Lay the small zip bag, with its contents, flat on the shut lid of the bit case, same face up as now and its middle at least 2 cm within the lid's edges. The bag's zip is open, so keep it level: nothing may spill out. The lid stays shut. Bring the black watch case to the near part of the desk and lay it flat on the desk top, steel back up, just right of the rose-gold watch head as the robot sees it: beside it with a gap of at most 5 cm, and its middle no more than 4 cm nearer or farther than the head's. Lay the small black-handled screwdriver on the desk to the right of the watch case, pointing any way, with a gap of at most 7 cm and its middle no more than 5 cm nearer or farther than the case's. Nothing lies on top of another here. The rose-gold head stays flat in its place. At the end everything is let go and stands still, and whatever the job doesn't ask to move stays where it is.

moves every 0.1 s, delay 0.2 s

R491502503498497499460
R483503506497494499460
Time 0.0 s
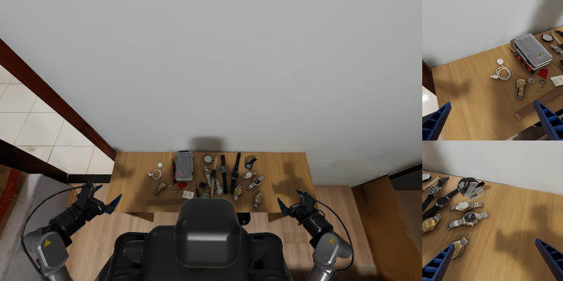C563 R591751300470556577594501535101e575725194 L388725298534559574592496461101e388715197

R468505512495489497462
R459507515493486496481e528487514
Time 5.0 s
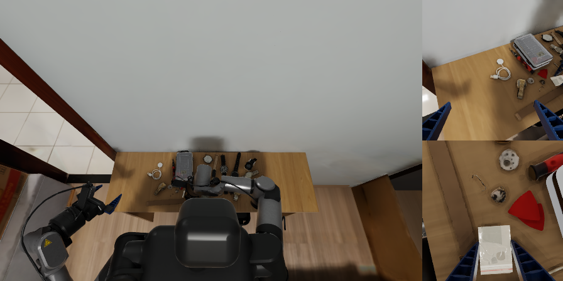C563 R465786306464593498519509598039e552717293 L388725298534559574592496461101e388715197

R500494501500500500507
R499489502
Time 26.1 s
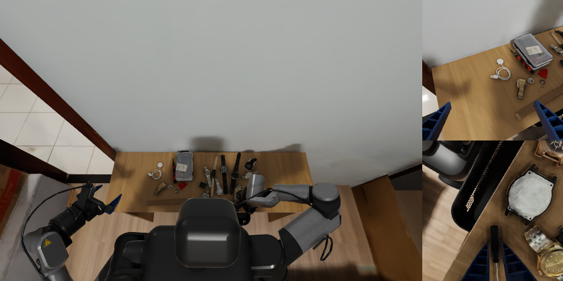C563 R541786292493600494444501583017e598681278 L388725298534559574592496461101e388715197

R503478502500500501500
R505472504500500502500
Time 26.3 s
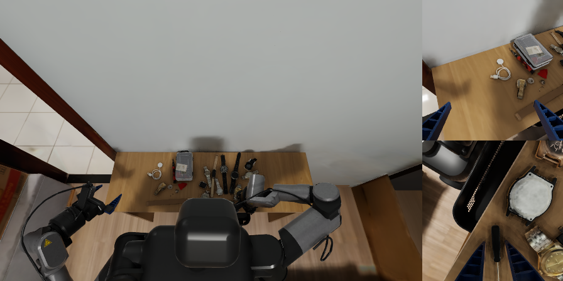C563 R541785292493600493444502583023e598680277 L388725298534559574592496461101e388715197

R517470510499501504500
R527470512498501505500
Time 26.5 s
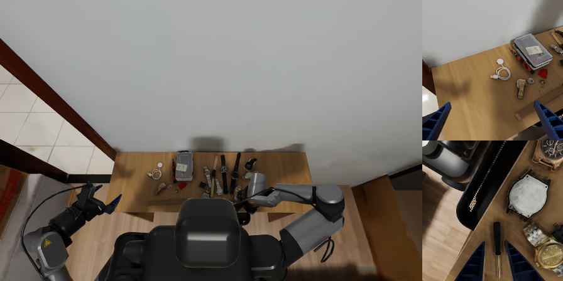C563 R541780291492599492444502583023e599677275 L388725298534559574592496461101e388715197

R531477516498502504500
R528483514498501503500
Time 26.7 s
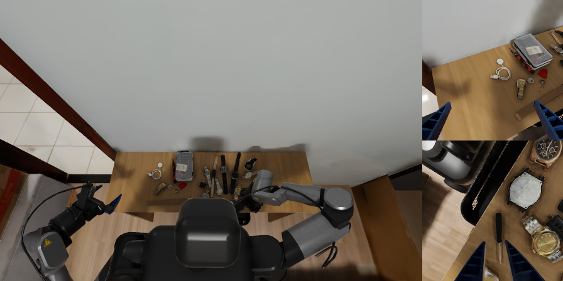C563 R545774292488599490443501582023e602672270 L388725298534559574592496461101e388715197

R523488511499502502500
R518491508500502502500
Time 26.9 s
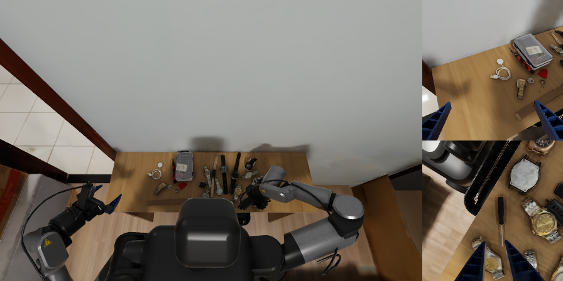C563 R551770295485598488443501582023e604669265 L388725298534559574592496461101e388715197

R509496504
R504499502
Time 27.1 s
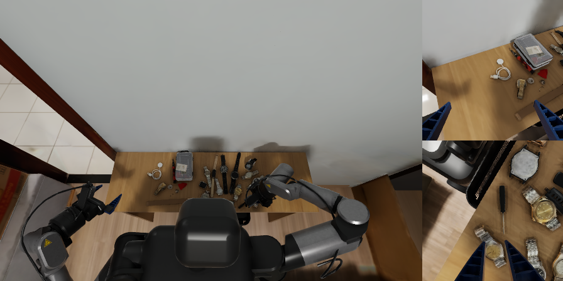C563 R555768296483598488443501582023e605667262 L388725298534559574592496461101e388715197

hold
hold
